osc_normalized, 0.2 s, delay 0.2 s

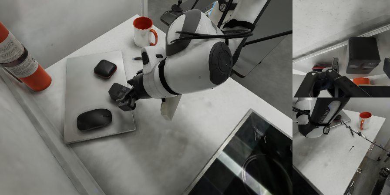R 736 65 61, 26 -59 -77, 91 41 -1, 74. Camera 861 312 530, -32 -35 -88, -74 67 0

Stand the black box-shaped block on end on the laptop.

[0.000, 0.000, -0.005, 0.000, 0.000, 0.000, -0.78]
